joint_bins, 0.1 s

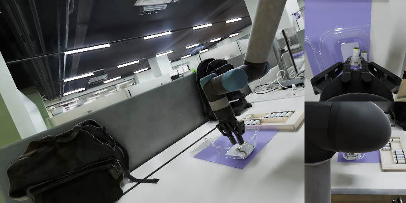R joints -193 -64 117 -139 -91 81, 515 12 54, -9 0 -100, -99 7 9, 28. Camera 71 598 381, 86 -51 -5, -49 -79 -37

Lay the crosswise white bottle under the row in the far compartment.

128 130 128 127 128 128 102
